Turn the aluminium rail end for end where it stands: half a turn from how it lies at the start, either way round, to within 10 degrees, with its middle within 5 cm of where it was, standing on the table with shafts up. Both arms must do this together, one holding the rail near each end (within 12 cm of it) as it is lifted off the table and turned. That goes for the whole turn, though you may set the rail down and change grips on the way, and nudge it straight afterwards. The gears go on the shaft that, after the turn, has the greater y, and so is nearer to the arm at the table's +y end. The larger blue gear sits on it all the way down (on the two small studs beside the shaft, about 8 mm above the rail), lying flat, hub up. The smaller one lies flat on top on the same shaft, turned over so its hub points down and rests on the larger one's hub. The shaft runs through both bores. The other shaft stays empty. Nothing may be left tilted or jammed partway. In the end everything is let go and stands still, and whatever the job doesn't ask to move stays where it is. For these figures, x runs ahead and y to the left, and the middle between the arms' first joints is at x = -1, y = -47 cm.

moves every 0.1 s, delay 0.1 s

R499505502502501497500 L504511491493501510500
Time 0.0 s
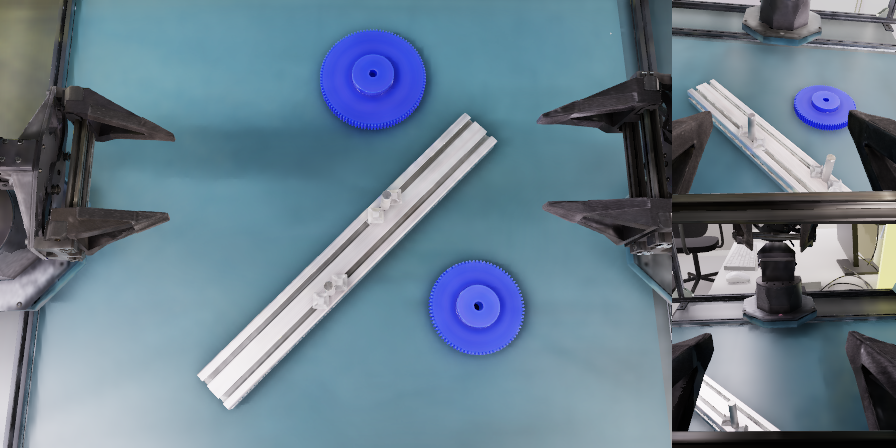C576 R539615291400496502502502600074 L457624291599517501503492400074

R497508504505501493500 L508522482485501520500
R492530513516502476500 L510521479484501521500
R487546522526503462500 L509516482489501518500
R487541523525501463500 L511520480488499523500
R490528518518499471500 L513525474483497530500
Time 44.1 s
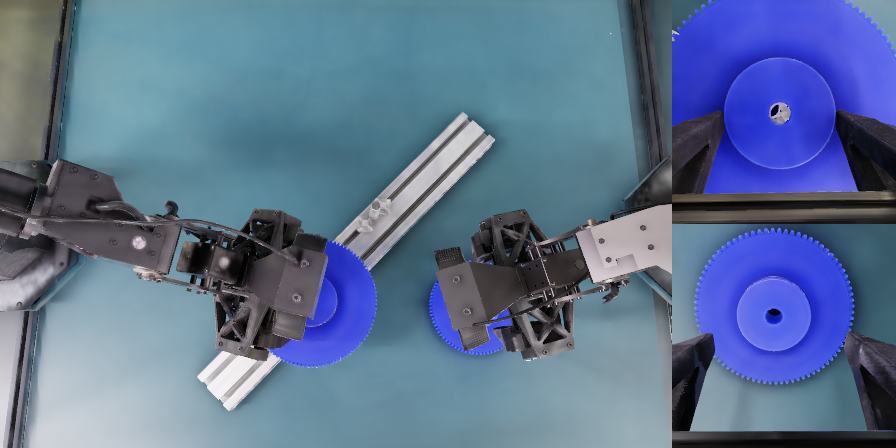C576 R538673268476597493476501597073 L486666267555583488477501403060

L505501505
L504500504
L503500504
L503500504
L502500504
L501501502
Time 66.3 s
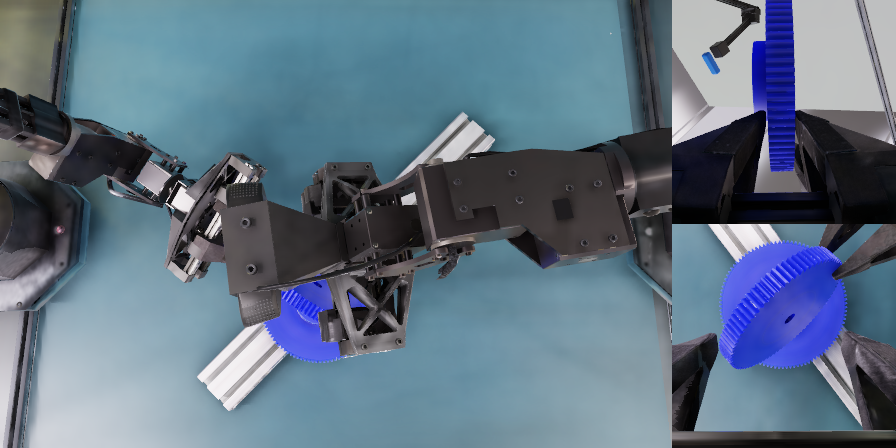C576 R489633269459591493486501599069 L478654276581502441553456572014

R506509498499500503500 L495512498542501471490
R505518497 L495514498542501471490
R504526497 L496515497542501471490
R503531497 L495517497536501475490
R503534497 L496517497530501478490
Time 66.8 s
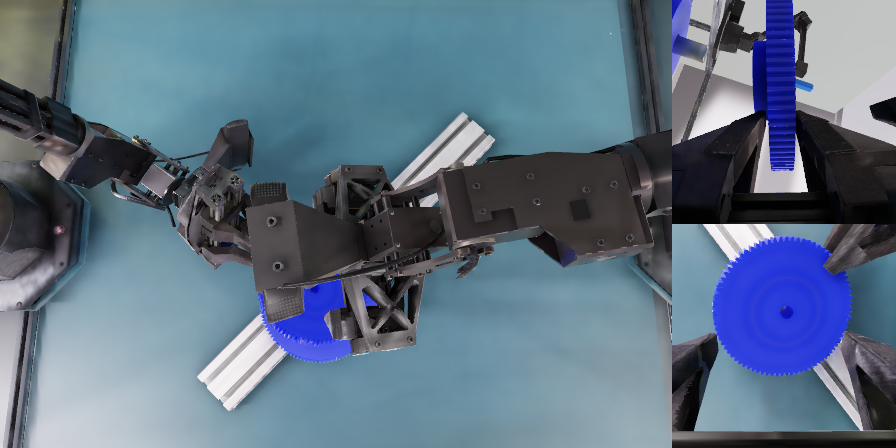C576 R491636269455589492486502599069 L478660276582501442519405524014

R502537498 L496515498520501485490
R502540497 L497512498512501490490
R503543497 L498508498506501495490
R503545496501499497500 L498505498503501497490
R503539497501499497500 L498501498502501498490
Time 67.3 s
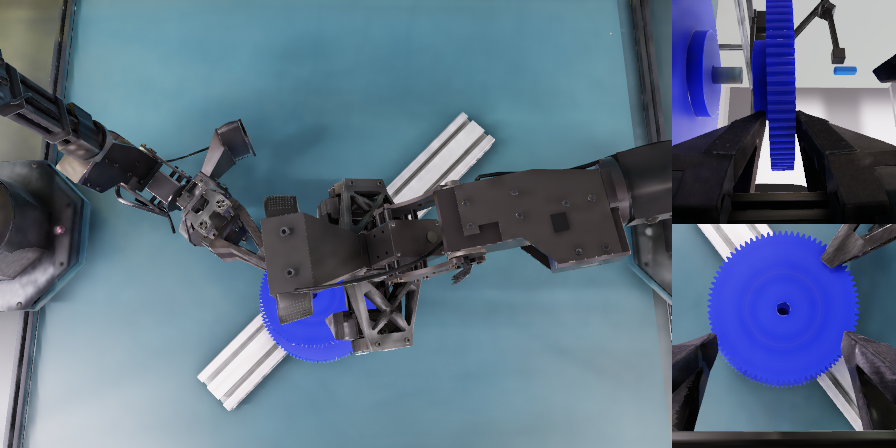C576 R491646269453588492486502599069 L477666276582500443502400502014

R504532497501499497500 L498500498502501498490
R504524497500499497500 L498500498502501498490
R504521497500499496500 L498499498502501498490
R504519497501499496500 L498499497502502498490
R505519497501499496500 L498500498
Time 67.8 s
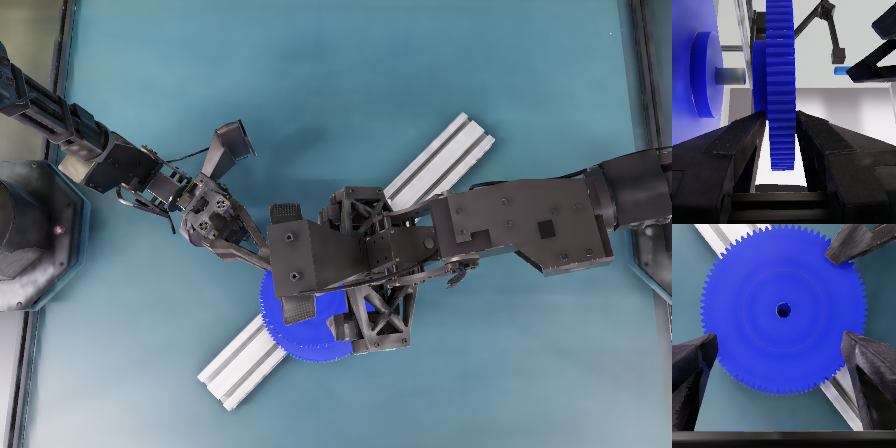C576 R490651269452587492487502599069 L477666276582500443501400501014

R504517496501499496500 L499499499
R504517497501499496500
R503513497
R502507498
R502504499
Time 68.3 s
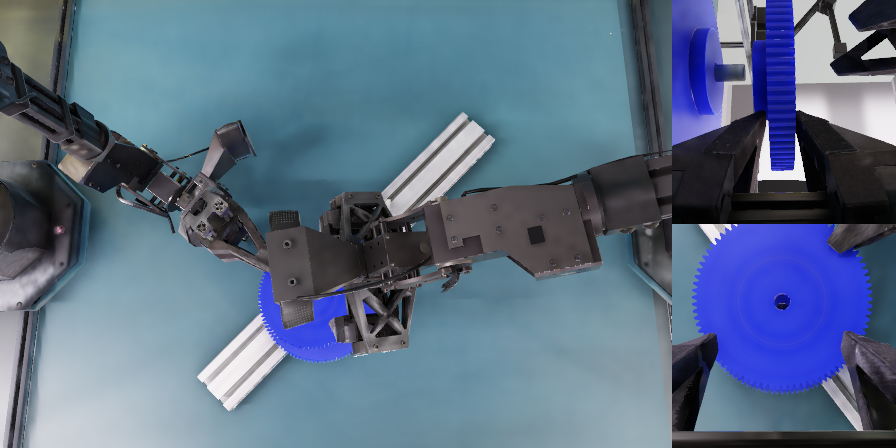C576 R491655269455589492486502599069 L476666275581500442500400500014

hold
hold
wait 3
R501500501 L502500500
R503499503 L504501502
R502499502 L504501502
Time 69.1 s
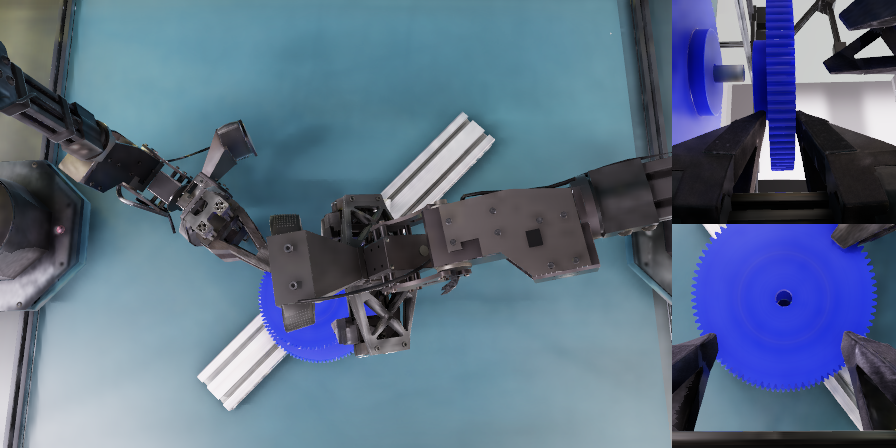C576 R492656269456589492486501599069 L477666276581499441499400500014

R501498502 L504503501
R500497501 L503503501
R499495501 L502503500
R499495500 L501503500
R499495501 L501502500
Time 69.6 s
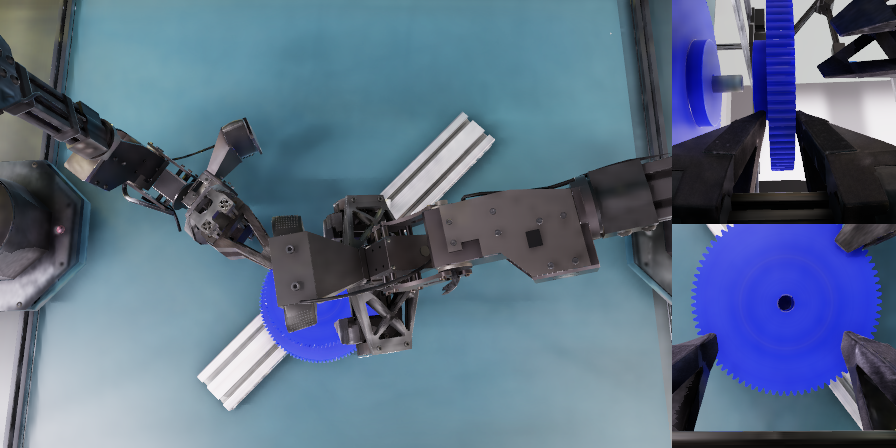C576 R492657269457590492486501599069 L478666276581499441498400500014

R499496501 L501502500
R500496501 L500502500
R499495501 L500502500
R499497501 L500501500
hold
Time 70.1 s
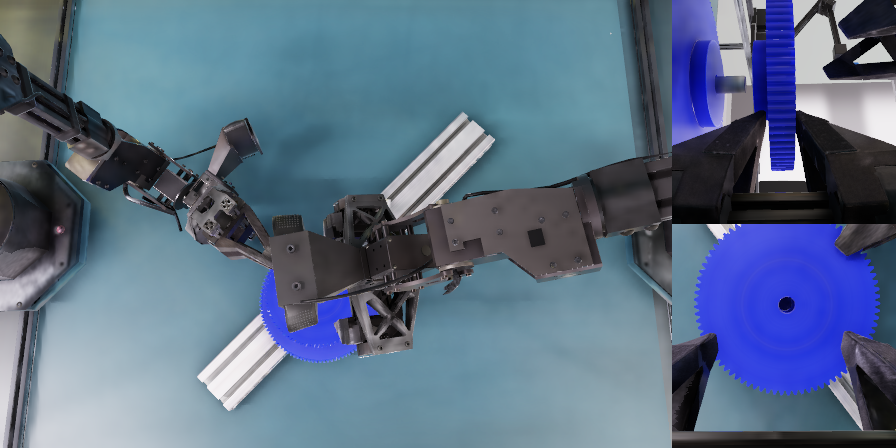C576 R492656269456590492485501599069 L478666276581500441499400500014

hold
hold
hold
hold
L500501500
L499500499
L499501498
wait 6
L499500498
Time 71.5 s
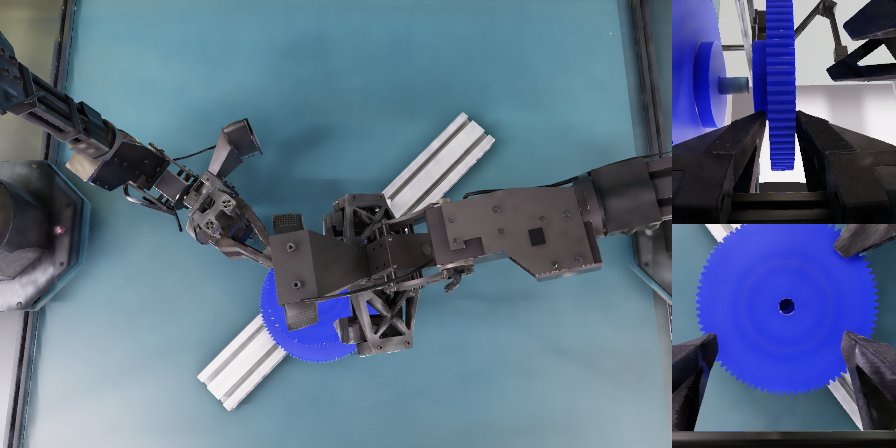C576 R492656269456589492486502599069 L478667276581500442500400500014

hold
hold
hold
hold
hold
hold
hold
L500500499
L501501500
L500501499
L500502500
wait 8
L500501501
L500501500
L500502500500499501490
L500503500
L500503499
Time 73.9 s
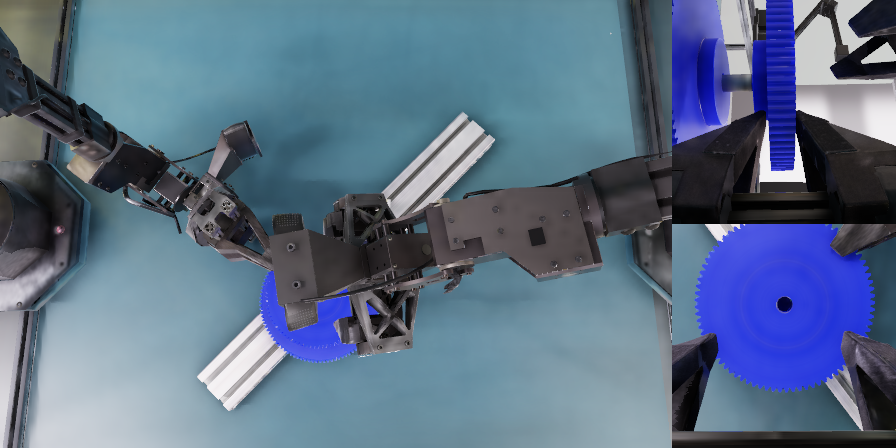C576 R492656269456589492486502599069 L478668276581500442500400500014

L499505498
L499504499499500502490
L498505498
L499505499
L499505499
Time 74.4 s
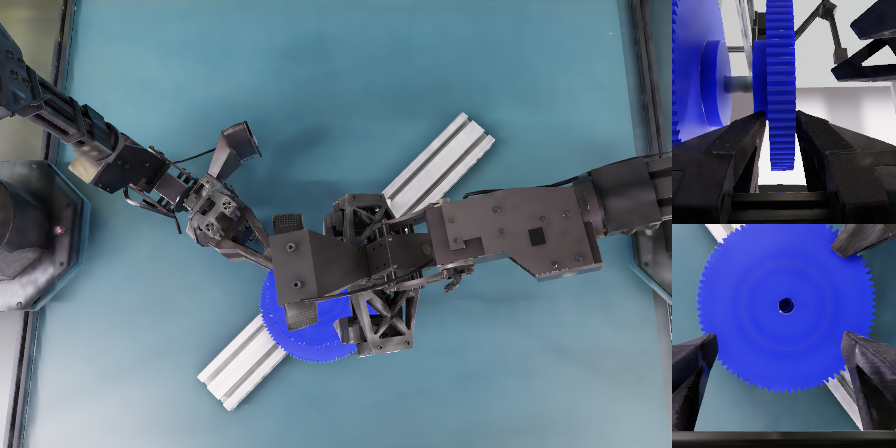C576 R492656269456589492486502599069 L478668276582499443500400501014

L499505499
L499505498
L499505498
L499504498
L498504498
L499503498
L499504499
L499504498
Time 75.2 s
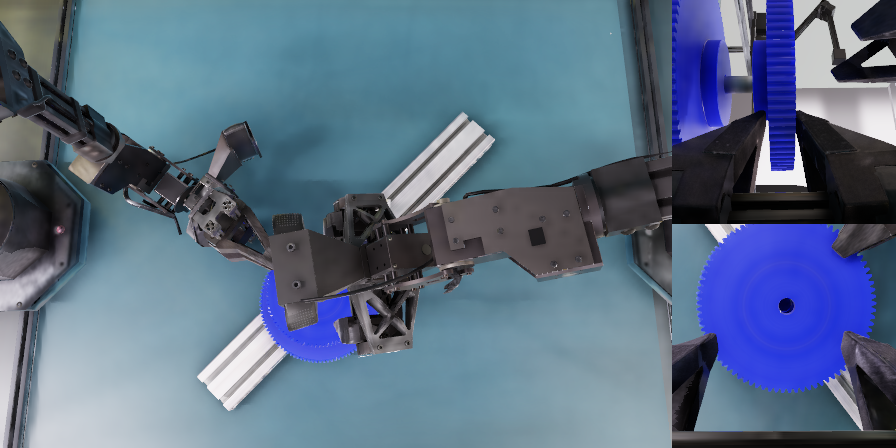C576 R492656269456589492486502599069 L478668276582499443500400502014

L499503499
L499503498
L499503498
L499503499
L499503498
L499504499
L499503499
L499503498
L499503498
L499504499
L499503499
L498504498
L499502498
L500500499501501501490
L500498499
L500497499502501499490
L500496499
L500495499
L500495499
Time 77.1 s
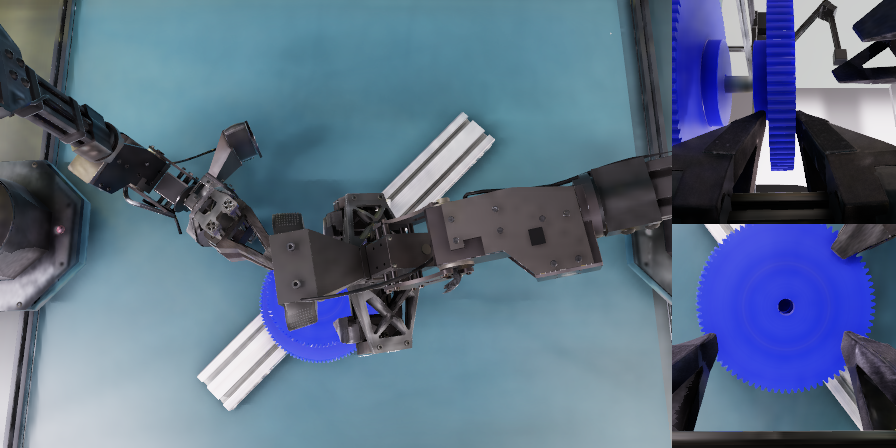C576 R492656269456589492486502599069 L478668276582500443501400502014

L500495499
L500495500
L500496499
L500495500
L500495499
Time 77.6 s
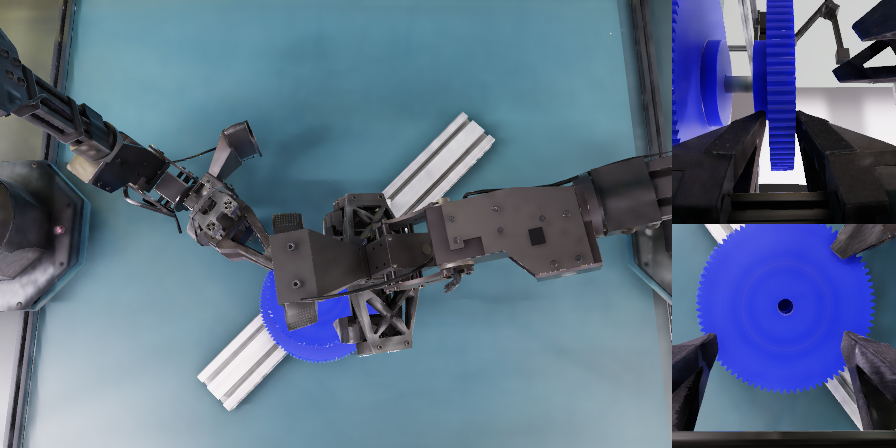C576 R492656269456589492486502599069 L478668276582501442501400501014

L500496500
L500497499
L500497499
L500497500
L501497501
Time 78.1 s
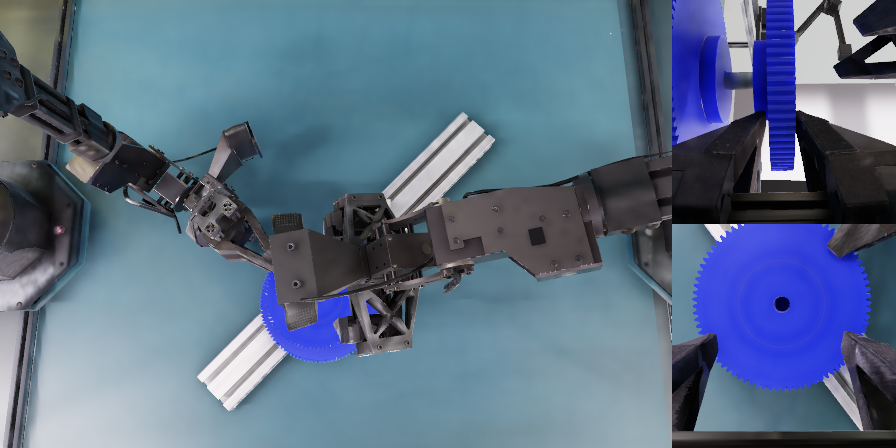C576 R492656269456589492486501599069 L478668275581501441501400500014

L501497503
L500498502
L501498502
L501498502
hold
hold
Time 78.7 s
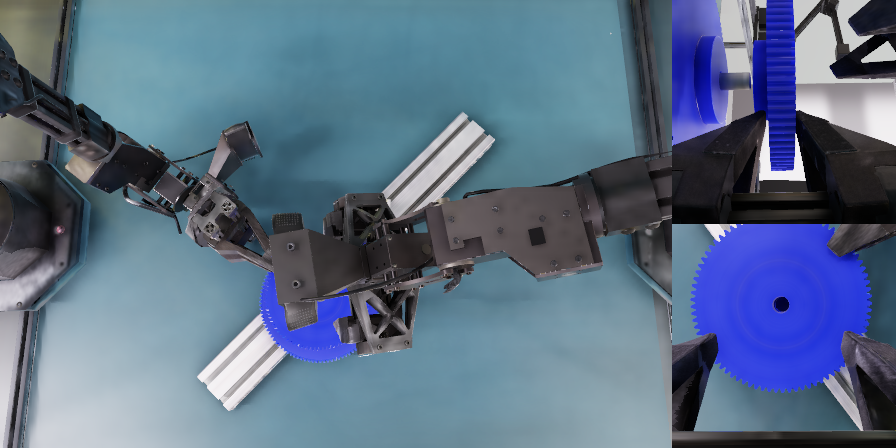C576 R492656269456589492486501599069 L478667275581500441500400500014

hold
hold
hold
L500500501
L499501502
L499500502
L500500502
L500500503
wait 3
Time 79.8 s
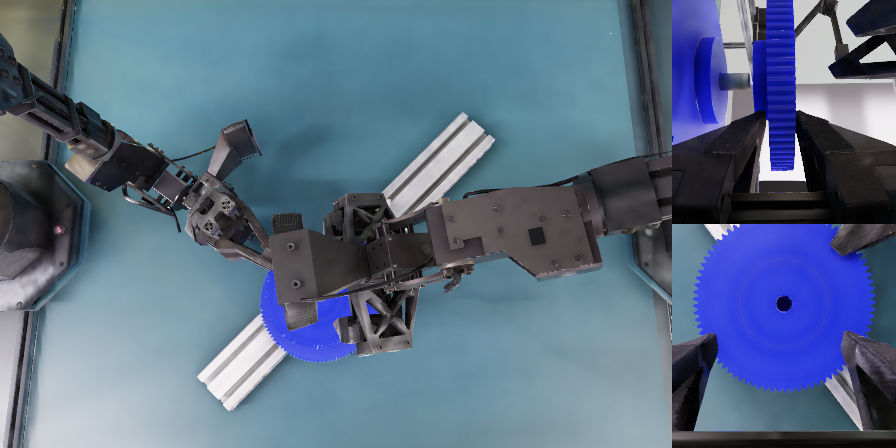C576 R492656269456589492486501599069 L478667276581500442500400500014

hold
hold
hold
hold
hold
hold
L501500500
L500500500
hold
L500500499
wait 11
L500501499
L500502499
L500504499
L499505499
L499507499499500502490
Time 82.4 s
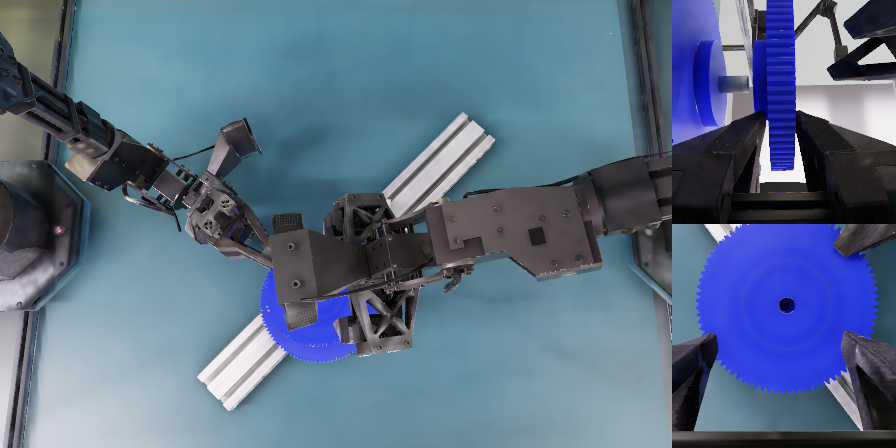C576 R492656269456589492486502599069 L478667276581500442500400500014

L499507499
L499507499
L499506499
L500505499
L500504498
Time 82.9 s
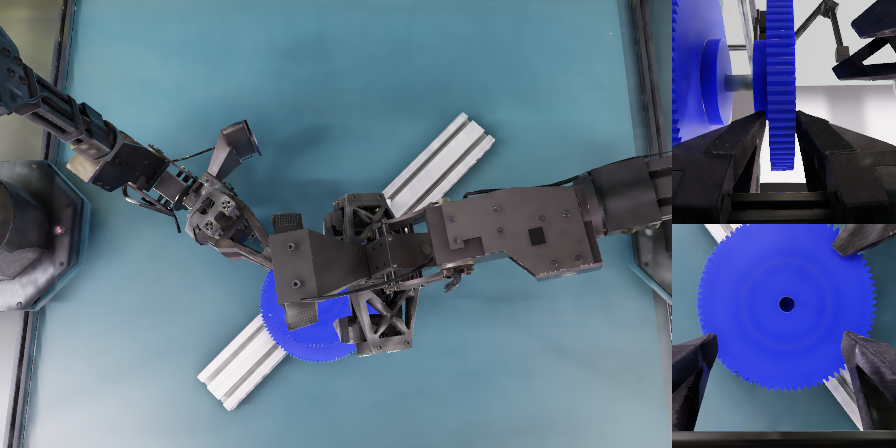C576 R492656269456589492486502599069 L478668276581500442500400500014

L499505499
L499504499
L499504499
L500504499
L500504499
L499504499
L499504499
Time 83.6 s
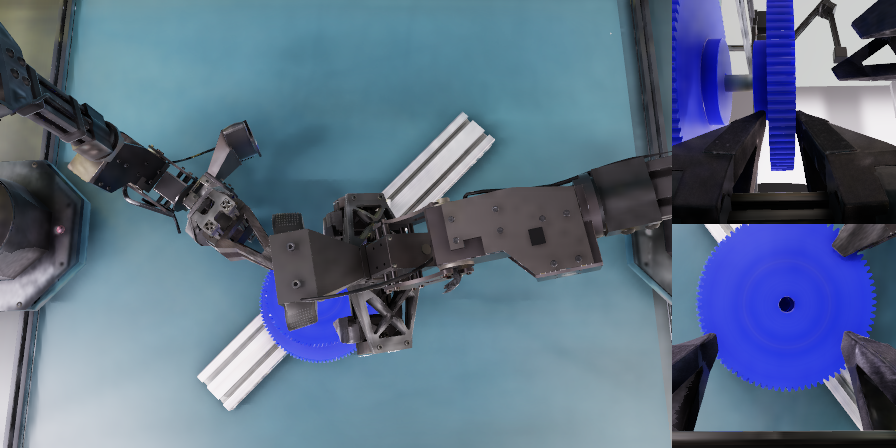C576 R492656269456589492486502599069 L478668276582499442500400501014

L499503499
L500502499
L500502499
L500503499
L500503500
L500503500
L500503499
L500502500
L500503500
L500503500
L500501500
L500499500
L501498500
L500498499
L500497500501500499490
L501495500
L501494499
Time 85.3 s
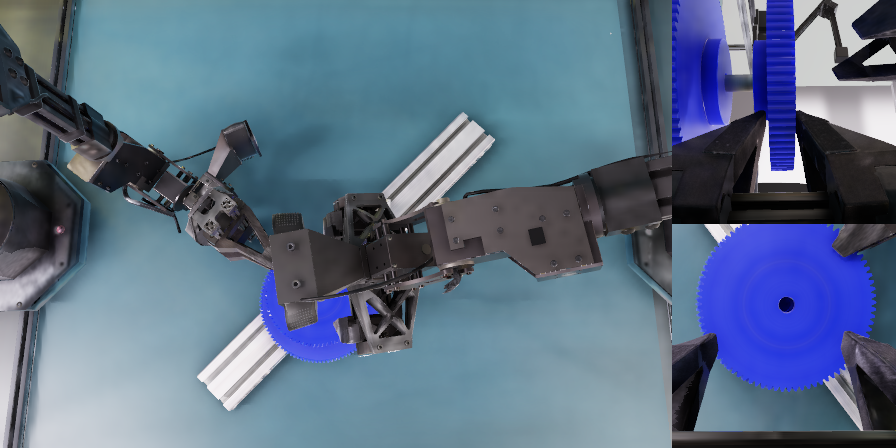C576 R492656269456589492486502599069 L478668276582500442501400501014

L501495500
L500496499
L500496499
L501496500
L501496500
L500496500
L500496499
L500497500
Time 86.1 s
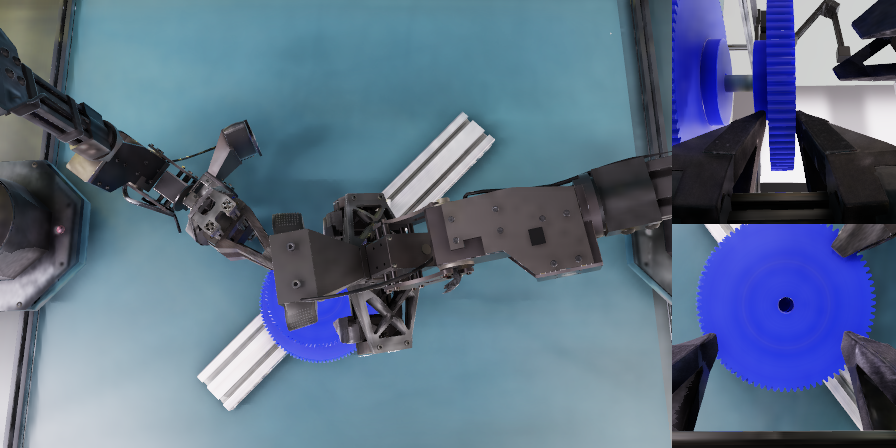C576 R492656269456589492486502599069 L478668276581501442501400500014

L500497500
L500496500
L500497500
L500498501
L500498501
L500498501
L500498502
hold
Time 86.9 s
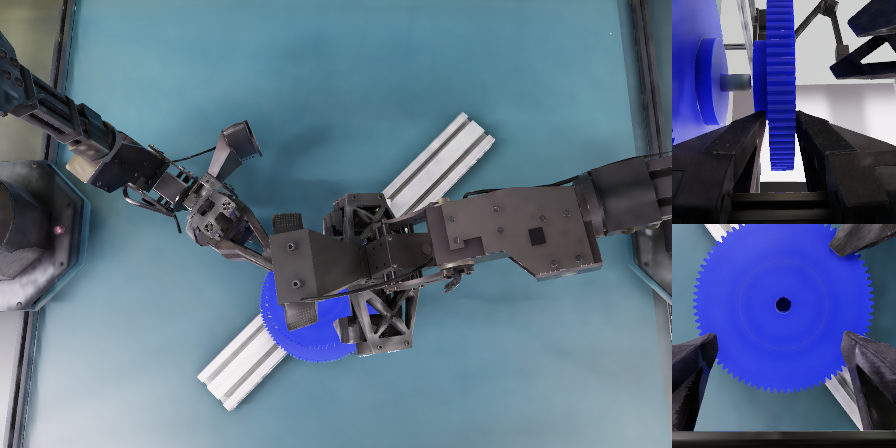C576 R492656269456589492486502599069 L478667276581500442500400500014

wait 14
L500500500
L500501500
L500503500
L500504500500500501490
L500505500
L499507500500500503490
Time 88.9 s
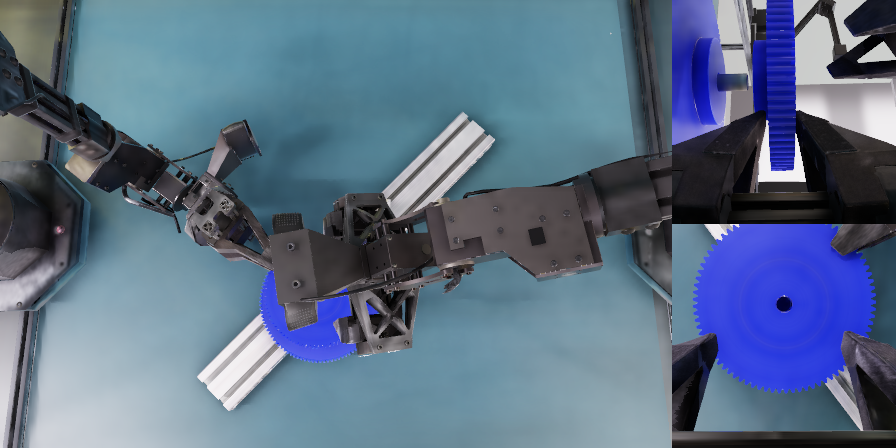C576 R492656269456589492486502599069 L478667276581499442499400500014

L499508499
L499509500499500503490
L499508499
L499508500
L499507499
L499506499
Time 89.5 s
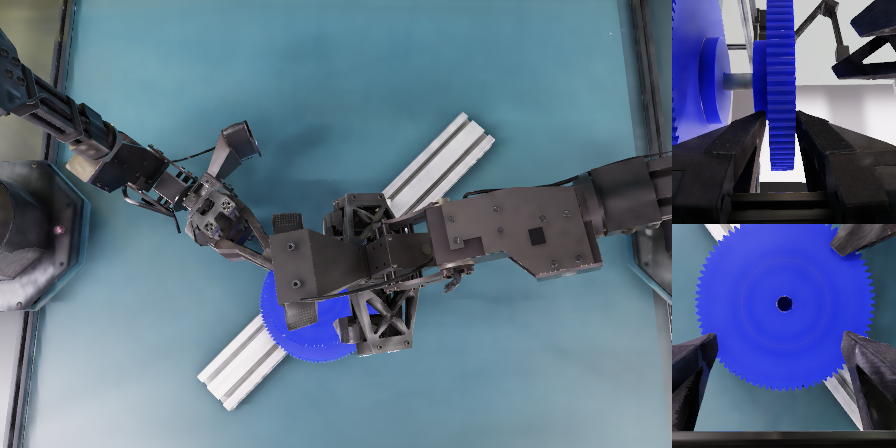C576 R492656269456589492486502599069 L478668276581500442500400500014

L499506499
L499506499
L500504499
L500504499
L500504499
L500504499
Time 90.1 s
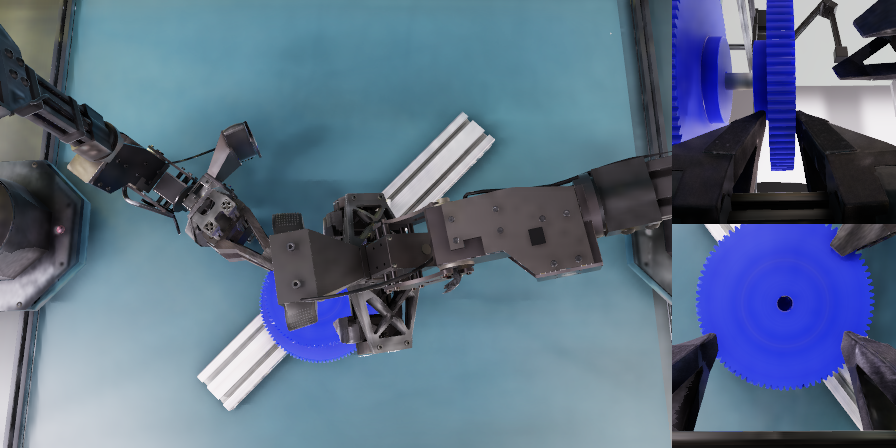C576 R492656269456589492486502599069 L478668276581500442501400501014

L499503499
L500503500
L500502500
L500503500
hold
L500497500
L500496500
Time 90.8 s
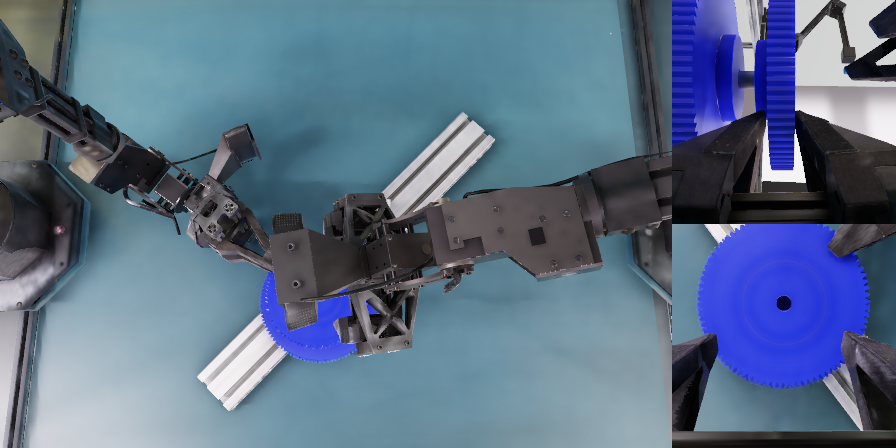C576 R492656269456589492486502599069 L478670276581502442503400501014

L500496500
L500496500
L500496500
L500497500
L500498500
L500498500
L500498500
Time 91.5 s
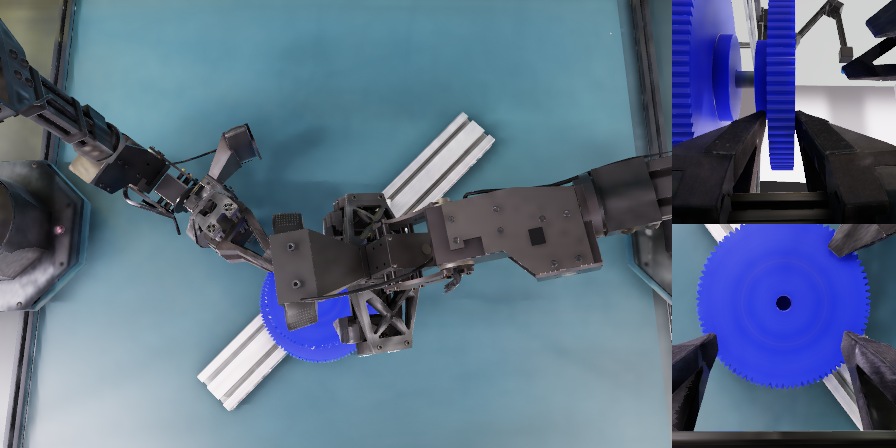C576 R492656269456589492486501599069 L478670276581502442503400501014

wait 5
L501500500
L500502500
L500503501
L500504500
L500504500
L500505500
L500506500500500502514
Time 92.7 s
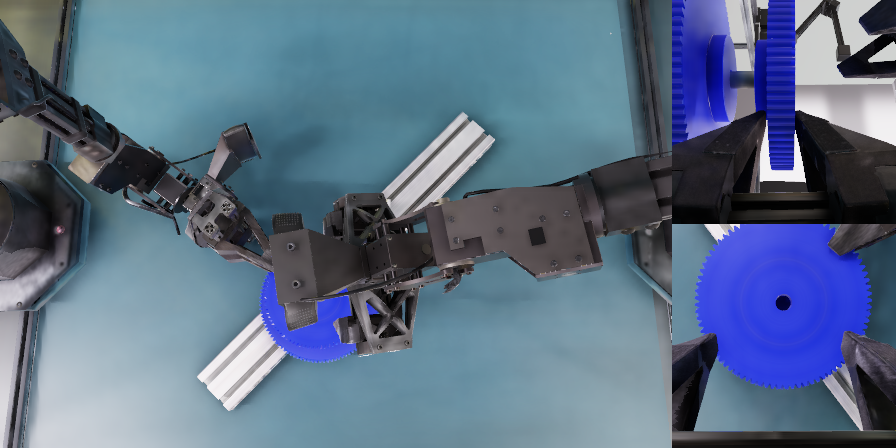C576 R492656269456589492486501599069 L478669276581500442501400501014

L500505500500500502506
L500504500500500502509
L501502500
L499504502
L497505503
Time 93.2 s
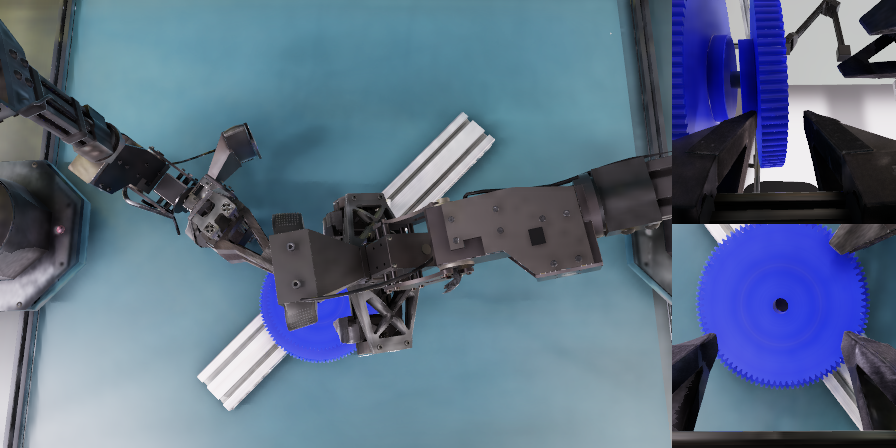C576 R492656269456589492486501599069 L478669276581500442501400501024

L494506504
L493506506
L491507507
L490509507
L489508509
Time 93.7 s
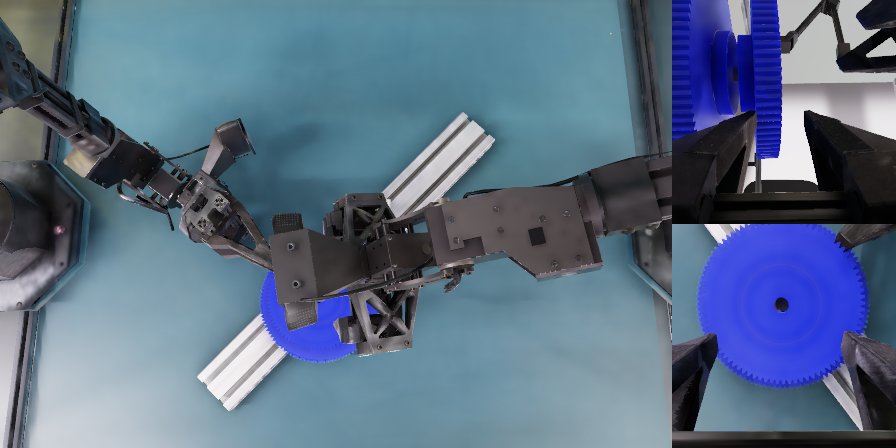C576 R492656269456589492486501599069 L475669278581500442500400500025

L487507509
L486503509
L486498508
L489488506
L492481506
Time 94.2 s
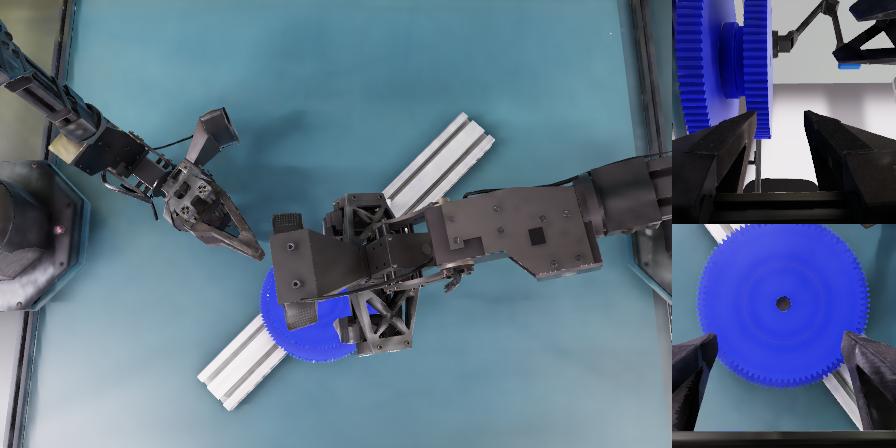C576 R492656269456589492486501599069 L470668281581500442501400501025

L495480503
L497481501
L499490500
hold
L500503500
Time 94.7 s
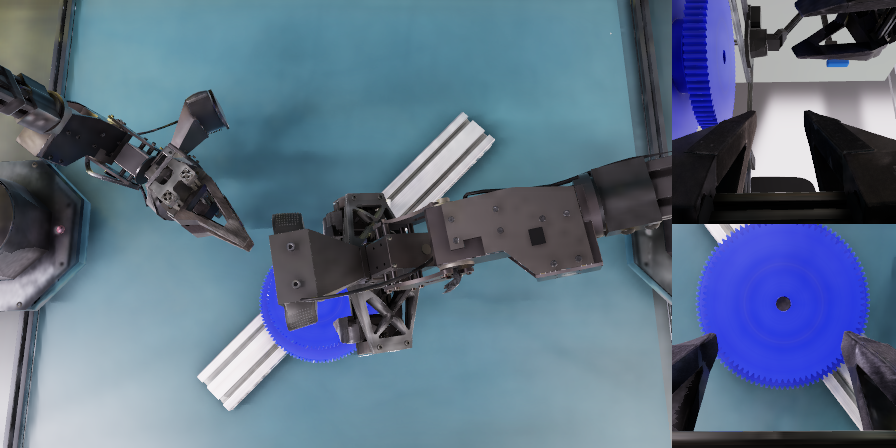C576 R492656269456589492486501599069 L469660282581500442500400500025

L500504500
L500504500
L500503500
hold
hold
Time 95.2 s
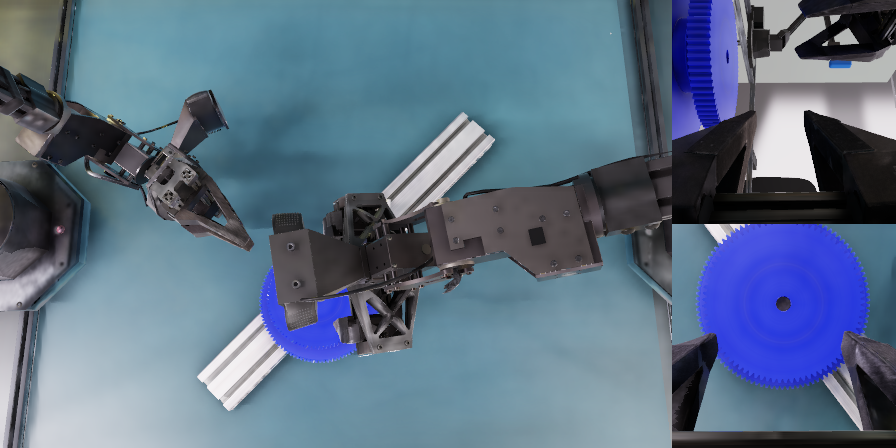C576 R492656269456589492486501599069 L469660283581501442502400500025

hold
hold
hold
hold
hold
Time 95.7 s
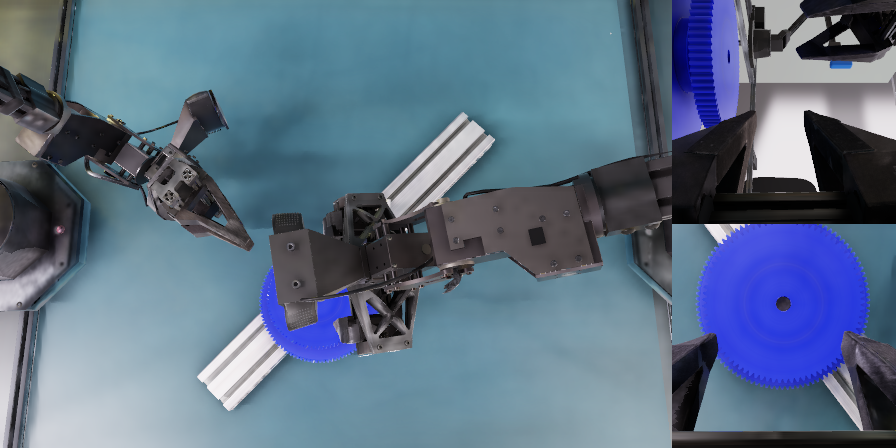C576 R492656269456589492486501599069 L469660283581501442502400500025

hold
hold
hold
hold
hold
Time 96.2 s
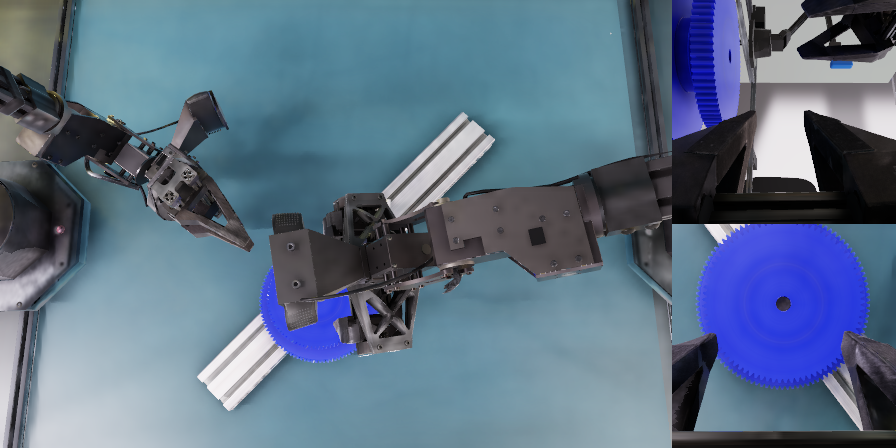C576 R492656269456589492486501599069 L469661282581502442502400500025

hold
hold
hold
hold
hold
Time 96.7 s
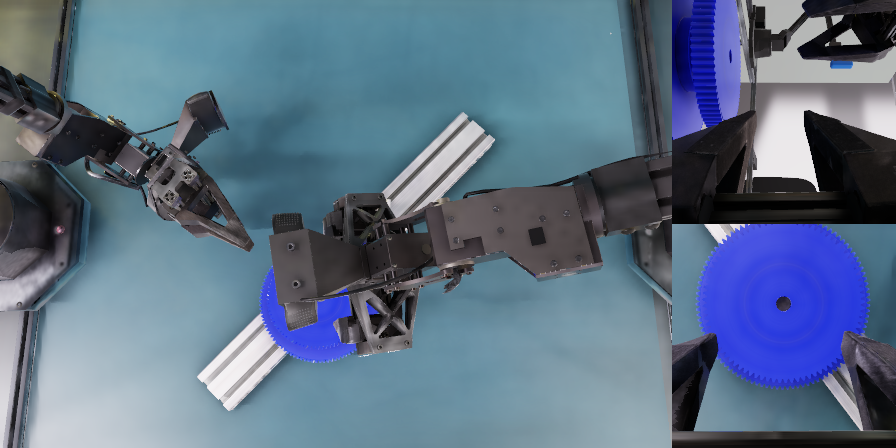C576 R492656269456589492486501599069 L469661282581502442502400500025

done
